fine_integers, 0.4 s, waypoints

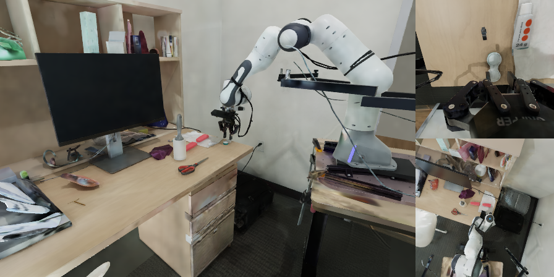R 622 -158 35, 2 -1 -100, 97 -24 2, 40. Camera 172 1062 521, 40 -84 -36, -90 -43 0
62193,-15815,3484,24579,19308,180,4015

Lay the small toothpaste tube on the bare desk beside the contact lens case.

65613,-11393,7484,24748,19343,-43,4620
